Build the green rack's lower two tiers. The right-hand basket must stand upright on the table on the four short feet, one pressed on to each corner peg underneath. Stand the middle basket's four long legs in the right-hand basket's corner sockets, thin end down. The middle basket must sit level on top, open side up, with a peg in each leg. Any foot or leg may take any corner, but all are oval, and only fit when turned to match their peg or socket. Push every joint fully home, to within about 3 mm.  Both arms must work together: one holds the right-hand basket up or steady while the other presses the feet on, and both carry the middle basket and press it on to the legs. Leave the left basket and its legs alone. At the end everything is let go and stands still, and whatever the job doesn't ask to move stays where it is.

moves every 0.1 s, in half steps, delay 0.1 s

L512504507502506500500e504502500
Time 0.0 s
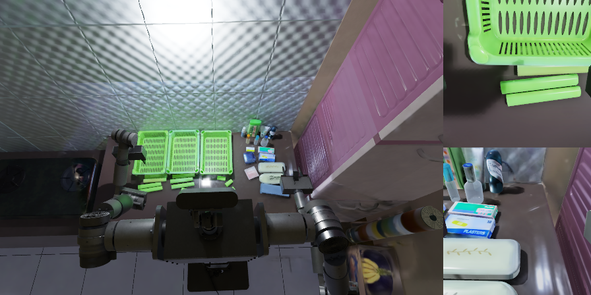C562 R595816380498535594600498502081e608792229 L379818385500600498600500505080e377794328

L539514522506524500500e510504499
R504500500 L584530538510548499500e520508497
L630542545514568497500e532512496
L672548541518582493500e542514492
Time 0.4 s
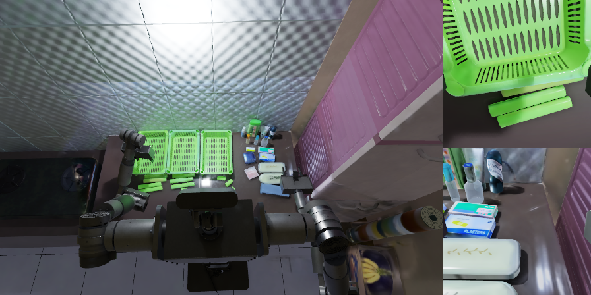C562 R595816380498535594600498502081e608792229 L393821392502600504598499480080e380794328

L709550530522590491500e551516491
L734546510527594489500e555516489
L745538482527596487500e557514487
L742528458527592487500e557512485
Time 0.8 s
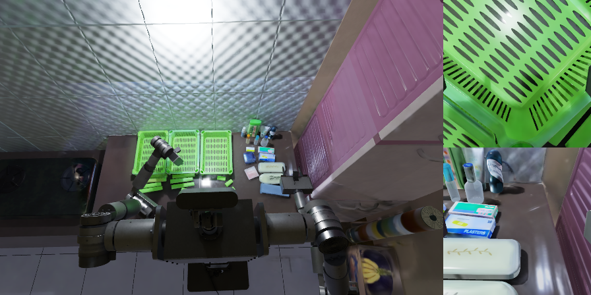C562 R595816380498535594600498502081e608792229 L439831398518597517563502422080e391797326

L725516441527584485500e553510485
L690506433525570485500e543508486
L639500439519552489500e531506488
L578500460512530495500e518502493
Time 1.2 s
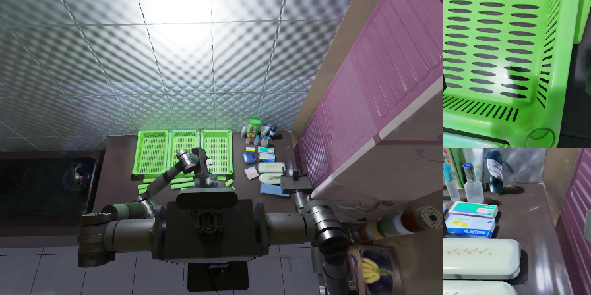C562 R595816380498535594600498502081e608792229 L484833386539590519511516402080e401799323

L527502483504510498500e506502496
L502502496
L496502500
L496502500
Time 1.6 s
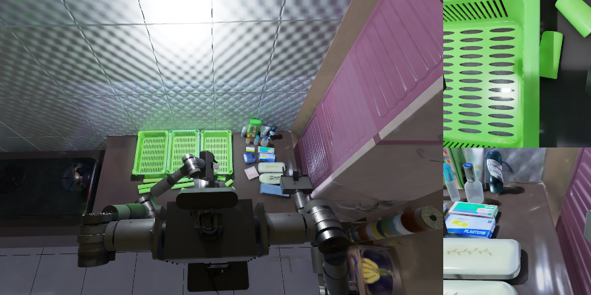C562 R595816380498535594600498502081e608792229 L492833383542589518503519402080e404799323

L496502500
L496502502
hold
L500512498502500502460
L504524494502500500460
L506528492500500500480
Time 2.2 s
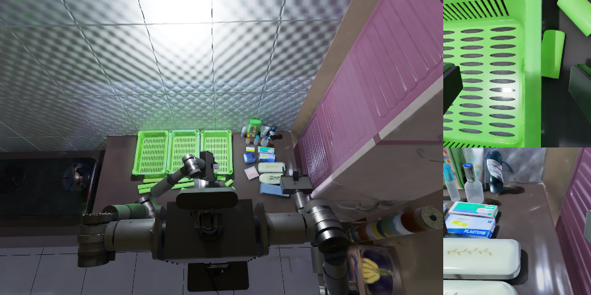C562 R595816380498535594600498502081e608792229 L492834383542589519503519402053e404800322

L500518494498500502495
L500518498
L500524504
L498528504
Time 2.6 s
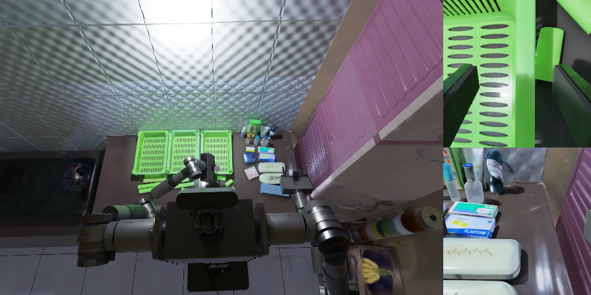C562 R595816380498535594600498502081e608792229 L493839382542589519503519402042e403801320

L498530504
L498518500
L498518500
L500524500
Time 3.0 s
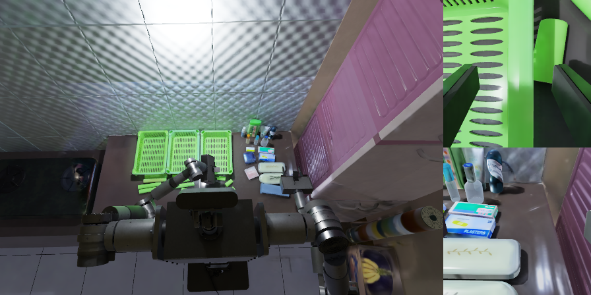C562 R595816380498535594600498502081e608792229 L493844382542589518503519402041e403801319

L498524500
L498518500
L498512500e505506486
L498506500500500500460e505506488
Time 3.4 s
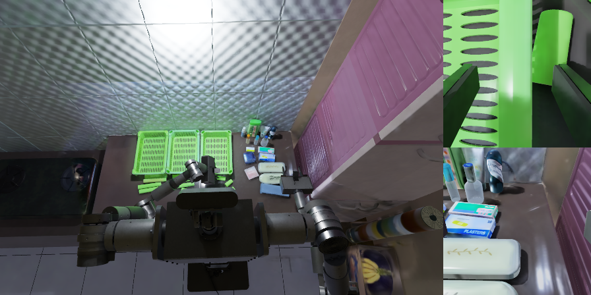C562 R595816380498535594600498502081e608792229 L492848382542589518503519402041e402802318

L500502498500498498460
L500500500500500500480
L500502500500500500486
L502498502500500500486
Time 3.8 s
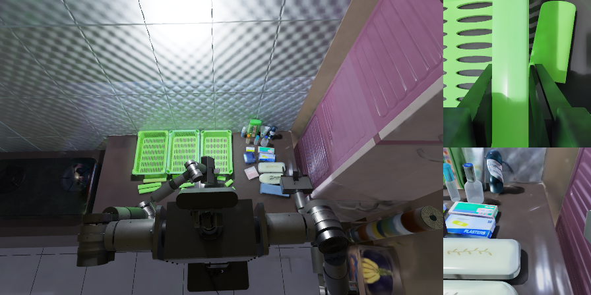C562 R595816380498535594600498502081e608792229 L492849382542589519503519402015e403803317

L498502500500500500486
L500490502
L500480498
L504460498
L506446496
L510430493
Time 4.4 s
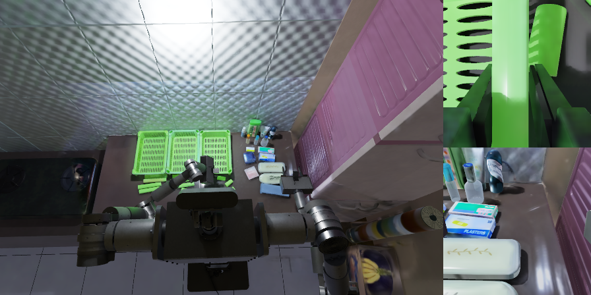C562 R595816380498535594600498502081e608792229 L491844381541589518504518402015e404802317

L513418489
L515420487
L515426485
L511446489
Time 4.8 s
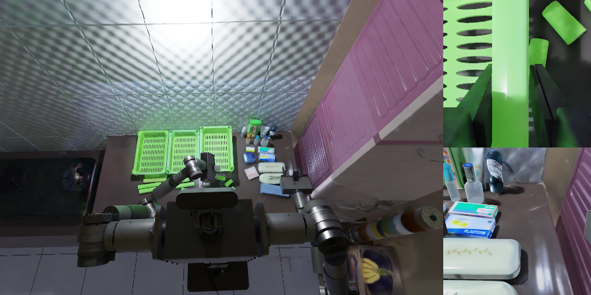C562 R595816380498535594600498502081e608792229 L493828378541589518504518402015e407800321

L506466496e501488520
L504484498e495492516
L500494502
hold
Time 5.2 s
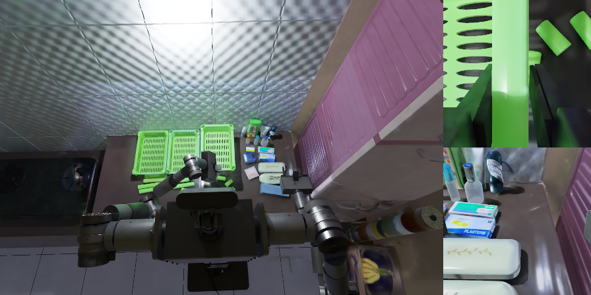C562 R595816380498535594600498502081e608792229 L495822377542589518504518402015e409798324

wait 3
L502502502502498498490e498504496
L506506504506496492490e489514479
L506510506511492483490e476530457
L502512506515490477490e463540434
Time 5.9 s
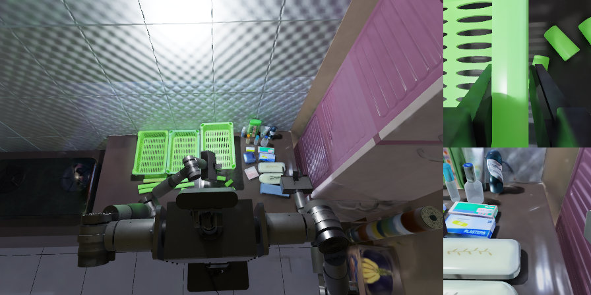C562 R595816380498535594600498502081e608792229 L496821379546586523507523403015e407800321

L496508504519488473490e456544418
L490500498521486471490e451544403
L483492489523488473490e449538397
L477484481523490475490e449530395
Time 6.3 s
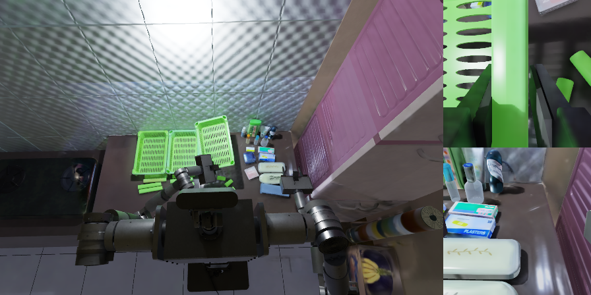C562 R595816380498535594600498502081e608792229 L496819382560568542523536410015e398808304

L475474479523492477490e451522401
L475476475521494481490e458514414
L479480475515496487490e467508432
L485490481506498492490e482504461
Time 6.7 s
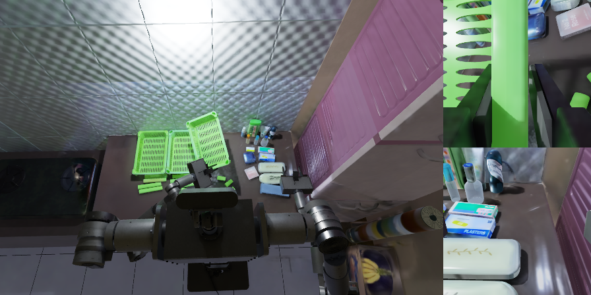C562 R595816380498535594600498502081e608792229 L491812379566549557535547419015e389813286

L494498492e493502484
hold
hold
hold
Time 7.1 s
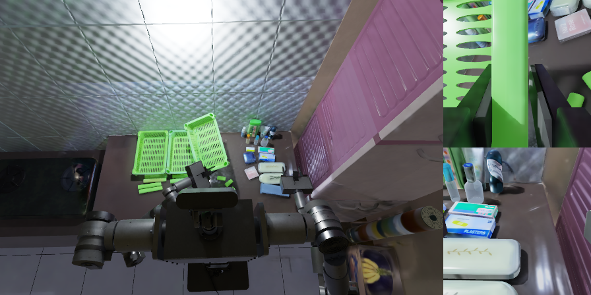C562 R595816380498535594600498502081e608792229 L490812376568546558536547420015e387813281

hold
L500498502e500500498
L498492508502498496490e498500494
L495484516505494488490e495500486
L491482522505492482490e493500478
L485478527507490480490e493500474
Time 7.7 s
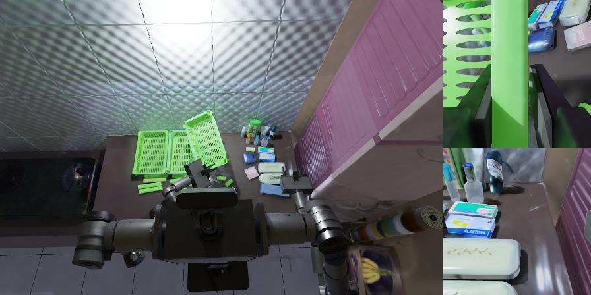C562 R595816380498535594600498502081e608792229 L490807379569539561542547422015e387813280

L476472531507488476490e494500470
L470466533509488474490e492500466
L462464532511486473490e490498463
L455462528513486471490e488498459
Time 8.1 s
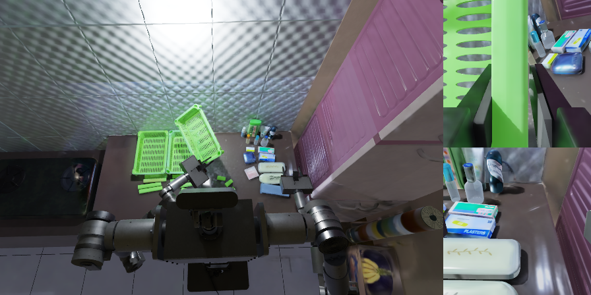C562 R595816380498535594600498502081e608792229 L484799386569521569557543430015e385813274

L447460521515488473490e490496457
L441456515515488471490e490496457
L435460509515488473490e490494457
L434460501517490475490e490494457
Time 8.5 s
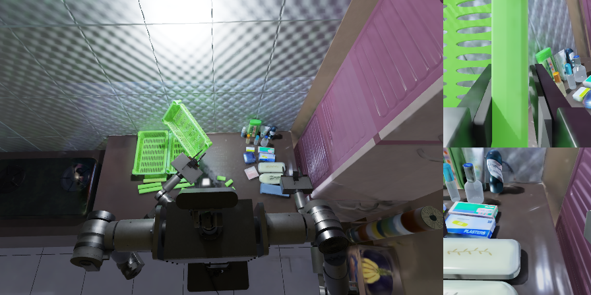C562 R595816380498535594600498502081e608792229 L473788391564495577573536441015e383812265

L434464493517492477490e490492459
L437468487517494479490e490492461
L441470481517496481490e490492465
L447474479515496485490e492492468
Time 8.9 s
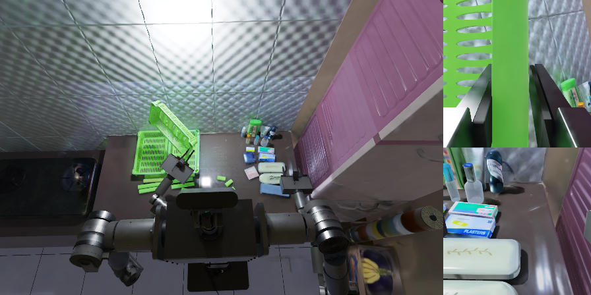C562 R595816380498535594600498502081e608792229 L459779389557473577581529450015e381811257

L453480480513496489490e493492472
L463484480510498491490e495494478
L473490485506500492490e497496484
L484496491e499498490
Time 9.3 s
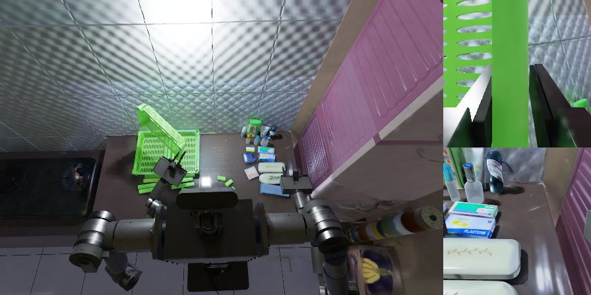C562 R595816380498535594600498502081e608792229 L450774384553460575585526454015e380809252

L494500498e500498496
hold
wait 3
R494504500498500504500e498502502
R480514499493502514500e492508508
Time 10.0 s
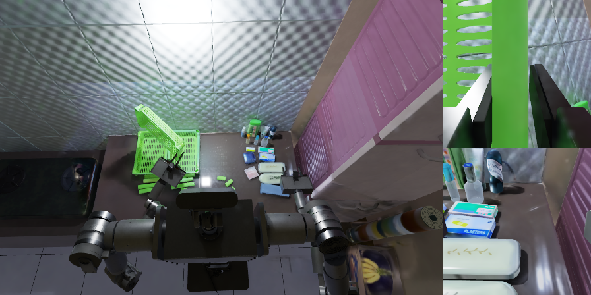C562 R595816380498535593600499502081e608792229 L448774383553460575585526454015e380809251

R462526498487504527500e483514513
R442536495480506539500e475520519
R424540490474508549500e469524524
R407538485469508553500e464526530
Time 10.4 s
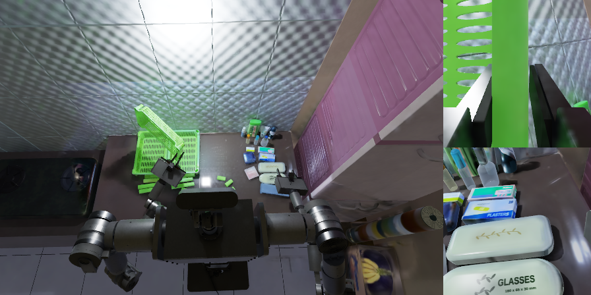C562 R586824378492547588597523497081e605795232 L448774383553460575585526454015e380809251

R393536479465508554500e460528534
R385530472463510556500e458528536
R383520468461510554500e458526538
R386508464462508548500e458524540
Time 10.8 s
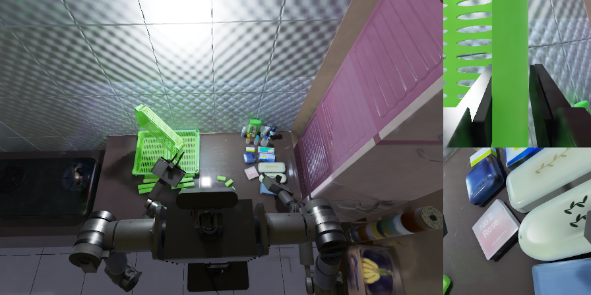C562 R563832372475564573579557477081e597800239 L448774383553460575585526454015e380809251

R394502461464506542500e460520536
R406496461466504534500e466516532
R424492464471504527500e471514529
R443492473479502519500e479508521
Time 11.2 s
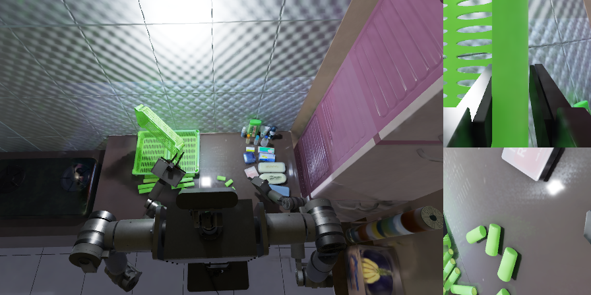C562 R541834362458572555558568455081e589804246 L448774383553460575585526454015e380809251

R469494484490502509500e487504511
R488496497e496502504
hold
hold
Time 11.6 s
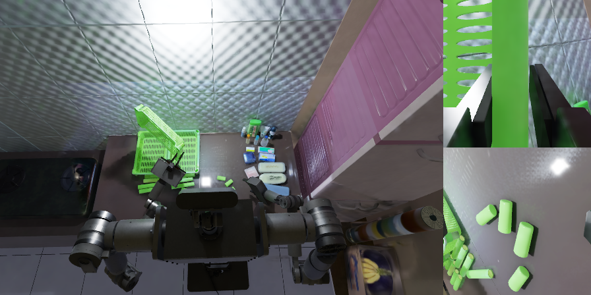C562 R535832360454573551553569450081e587805248 L448774383553460575585526454015e380809251

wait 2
R496502500496500502500e502504508
R478510497488500507500e495508522
R458516496481502511500e488514537
R440522495471504515500e481518553
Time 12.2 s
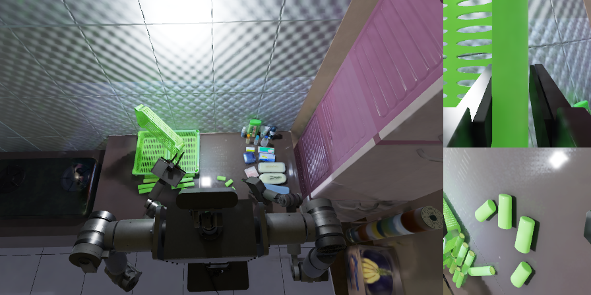C562 R532834359451574546550567445081e586806252 L448774383553460575585526454015e380809251

R428522490463506514500e476520571
R420520490459506512500e472520583
R419516486457504510500e469516591
R427512482456506504500e469512595
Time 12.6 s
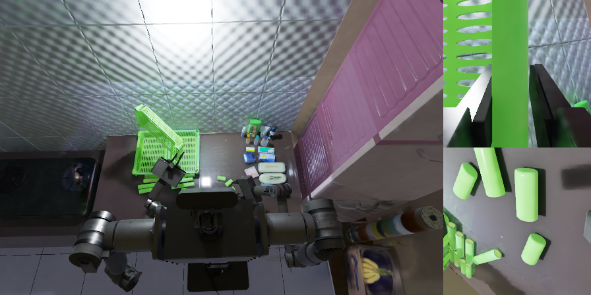C562 R517840355446580525541551424081e581810266 L448774383553460575585526454015e380809251

R437508481456506496500e469506599
R449502483460506490500e469500597
R461498486465506486500e469496591
R475496487469506484500e474492581
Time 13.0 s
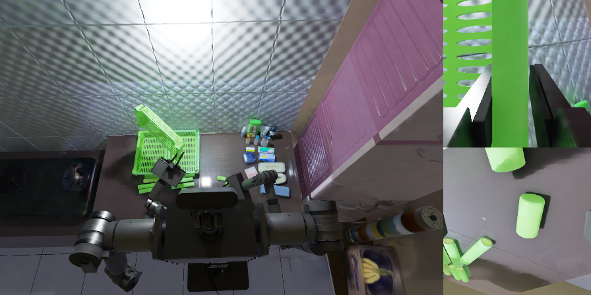C562 R505842349450587499537520409081e575811285 L448774383553460575585526454015e380809251

R484494493477506483500e479490567
R490494498485504485500e483492551
R494494500492502494500e491494530
Re498498510
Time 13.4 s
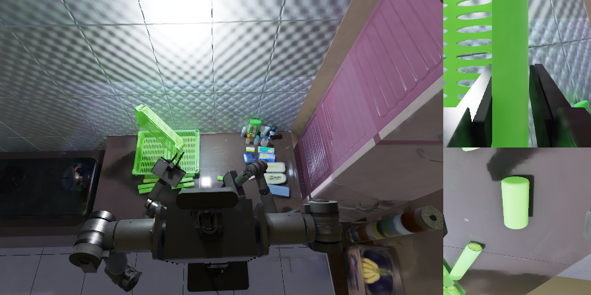C562 R502842347460591487534501406081e571810298 L448774383553460575585526454015e380809251

hold
hold
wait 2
R494510498500500500460
R486520495500498500460
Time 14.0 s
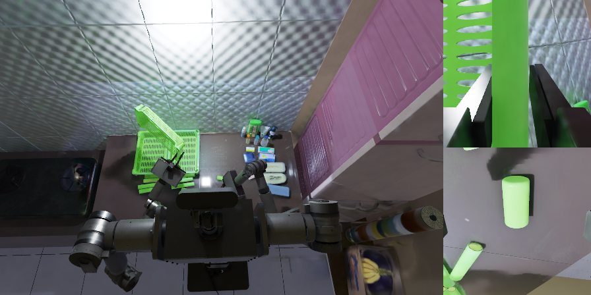C562 R502842347460591486534500406071e571810299 L448774383553460575585526454015e380809251

R490516492498498500476
R490516494498500500492
R486520495
R490514494
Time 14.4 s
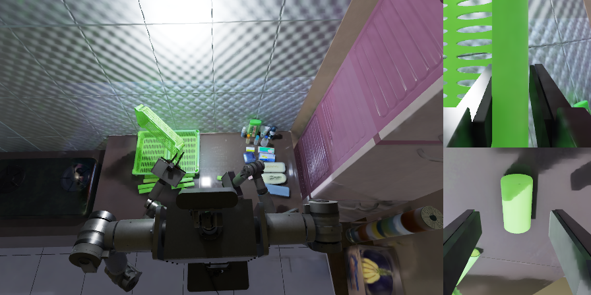C562 R500845346460591486534500406039e570810298 L448774383553460575585526454015e380809251

R496516496500498498500e514502503
R498524498e518504503
R502522498
R502518498
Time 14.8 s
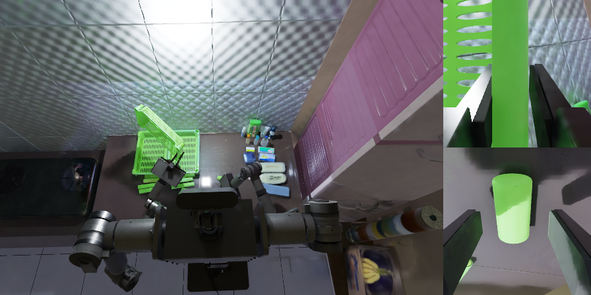C562 R498849345461591485535500406039e571810297 L448774383553460575585526454015e380809251

R500520498
R500518498
R500514498
R500508498
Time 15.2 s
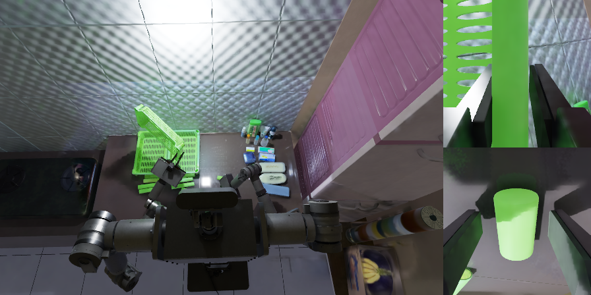C562 R498853345461591485535500406039e572810297 L448774383553460575585526454015e380809251

R502504498
R502502500500500500483
R500500500500500500483
R500500500500500500494
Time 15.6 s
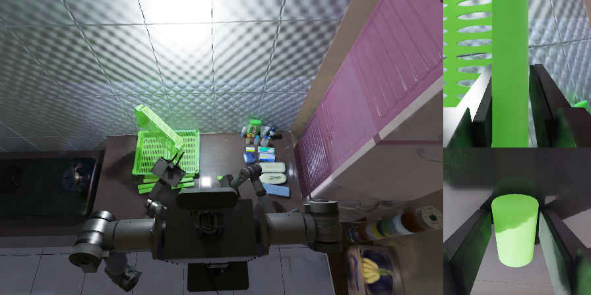C562 R498853345461591485535500406026e572810297 L448774383553460575585526454015e380809251

hold
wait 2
R500488500
R500476500
R498450502
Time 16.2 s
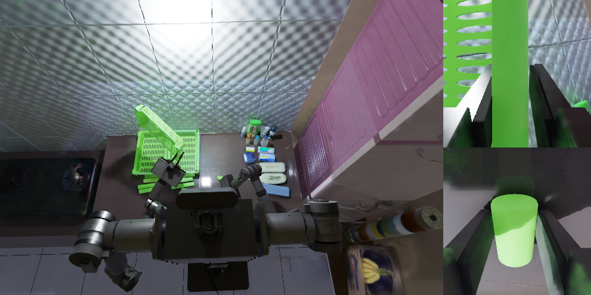C562 R498853345461591485535499406024e572810297 L448774383553460575585526454015e380809251

R498430502e492494532
R498414504e488490539
R500408508
R496446506
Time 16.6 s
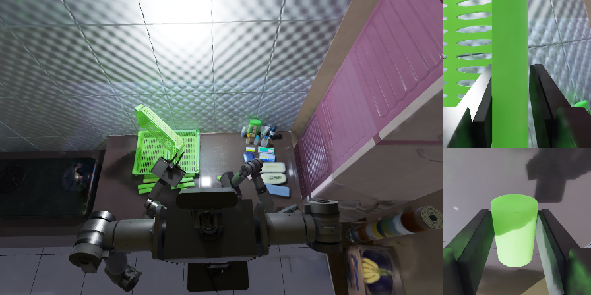C562 R499838344462591484535498406024e570809302 L448774383553460575585526454015e380809251

R496484506
hold
hold
R487488519506496506500e499496514
R454450570523486521500e500486548
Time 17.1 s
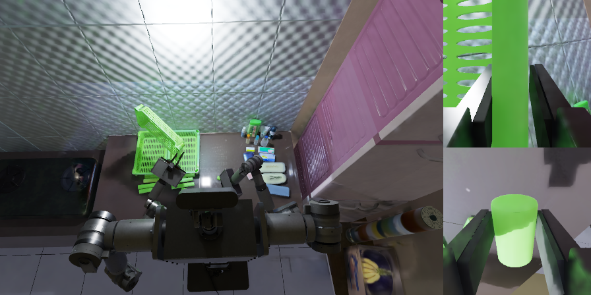C562 R498832345460591485536501407024e568807307 L448774383553460575585526454015e380809251

R422394626542474536500e497470590
R400336663560466547500e496452622
R393286669569464554500e497434636
R400254649571466554500e497422634
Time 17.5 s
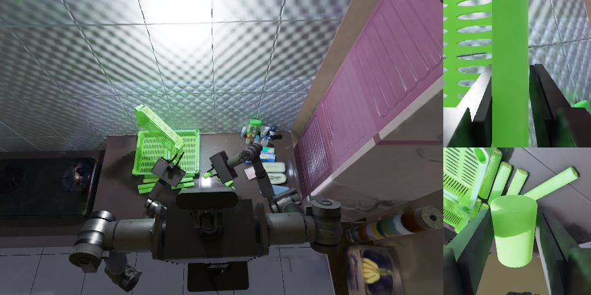C562 R479806372435576503548544424024e567800324 L448774383553460575585526454015e380809251

R424250622568472547500e498416620
R446288579554480537500e497426590
R472366545535490522500e499452554
R491446516514496507500e499478522
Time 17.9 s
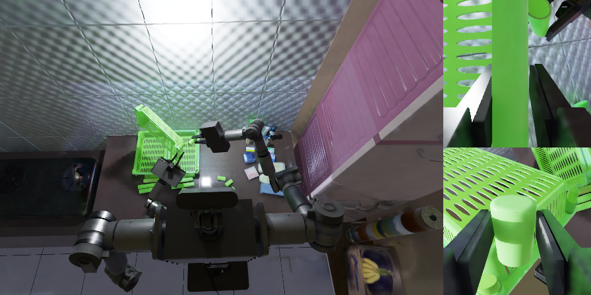C562 R464760394413546517538584462024e567786345 L448774383553460575585526454015e380809251

R500490504
hold
hold
hold
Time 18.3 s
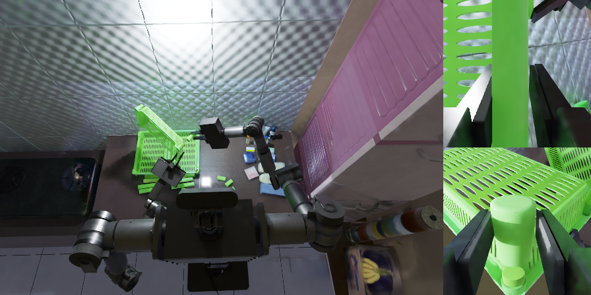C562 R463756395412545517537586465024e567784348 L448774383553460575585526454015e380809251

R493498490e494502498
R479494475502502498500e484502493
R477494471e482500493
R487496481e492500498
R496500496
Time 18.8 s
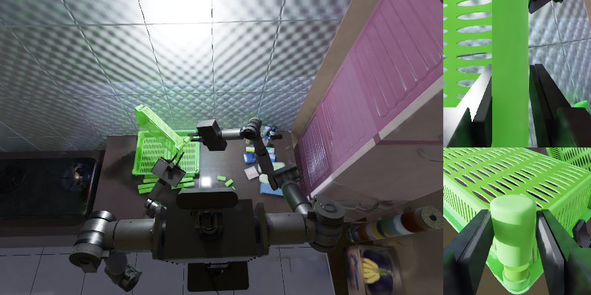C562 R460755392413545518537586465024e565784347 L448774383553460575585526454015e380809251

hold
hold
hold
R496498496500500500477
R492498492500500502477
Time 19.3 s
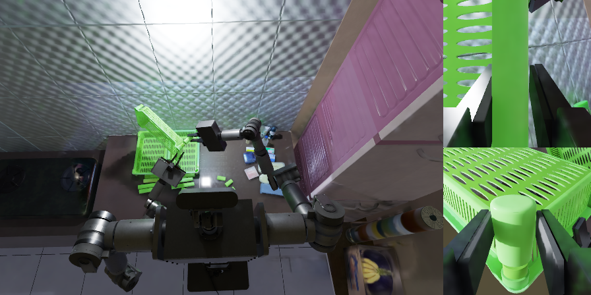C562 R460755391413545518537586465023e565784347 L448774383553460575585526454015e380809251

R494498494500500502478
R498500496500500500478
R496500496500500500478
R494500494e508498506
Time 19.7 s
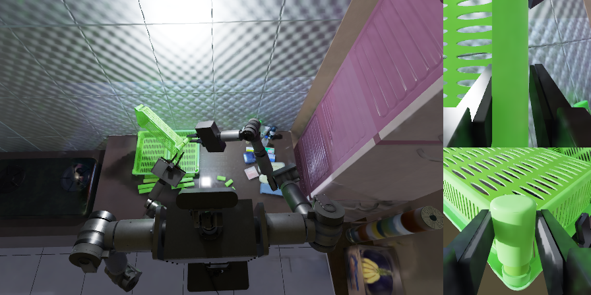C562 R459755390413545518537586465023e564784347 L448774383553460575585526454015e380809251

R494500492e510496506
R498504494
R496500496
R494498496
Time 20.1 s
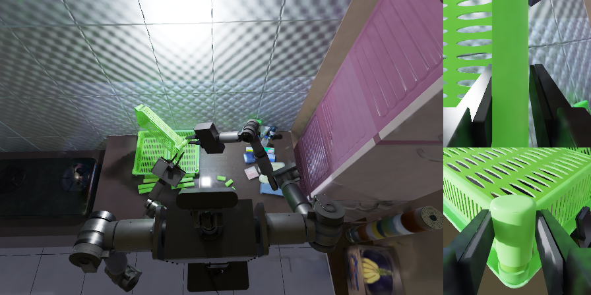C562 R458756388413545518537586465023e565784347 L448774383553460575585526454015e380809251

R496498496
R496500494
R496500494
R496500496e506496506
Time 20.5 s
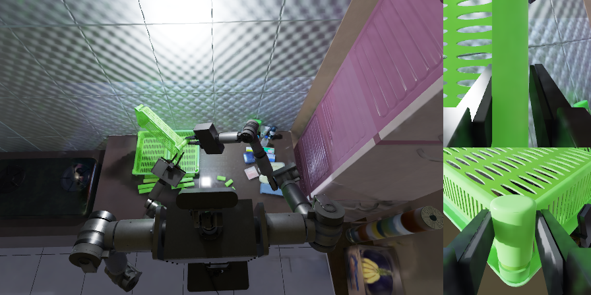C562 R457755387413545518537586465023e565784347 L448774384553460575585526454015e380809251

R496500498e508496508
R498500498
R496500496
R496500494
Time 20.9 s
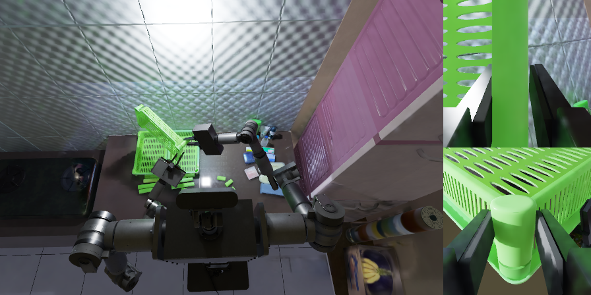C562 R456756386413545518537586465023e565784348 L448774384553460575585526454015e380809251

R496498496
R496500496
R496500496
R496500496
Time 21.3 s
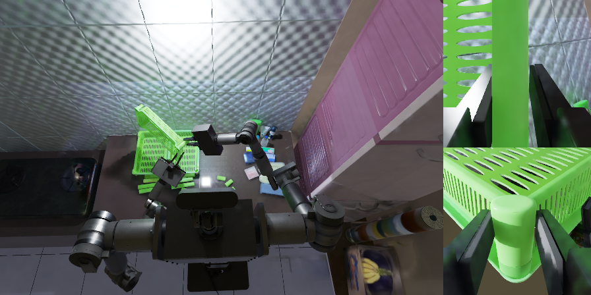C562 R456755386413545518537586465023e565784347 L448774384553460575585526454015e380809251

R496500496
R498500496
Re508496506
Re508496506
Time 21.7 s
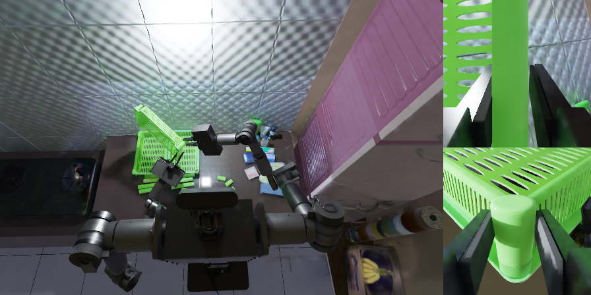C562 R455755386413545519536586465023e565784347 L448774384552460575585526454015e380809251

hold
hold
hold
R500500500500500500518
R500500500500500500518
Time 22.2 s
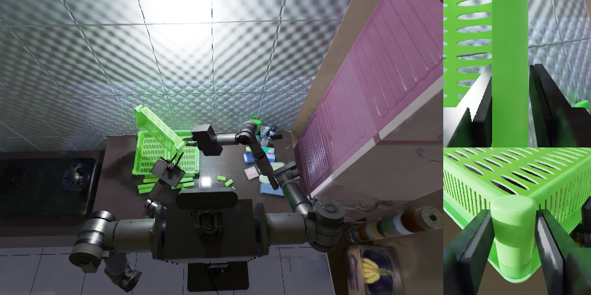C562 R455755386413545519537586465027e565784348 L448774383552460575585526455015e380809250

R500500500500500500510
hold
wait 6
R526492507e516498507
R575476522e545494518
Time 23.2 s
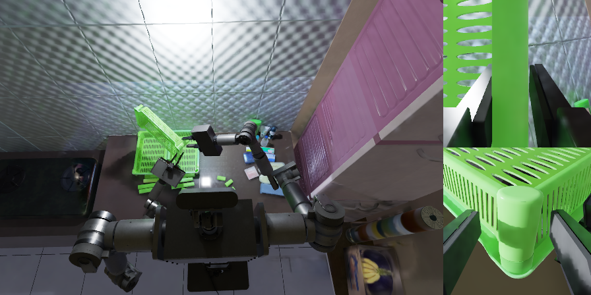C562 R456755385412545518537586465040e566784348 L448775384552460575585526454015e380809250

R587472526e551494521
R547486518e530496509
R514498509
hold
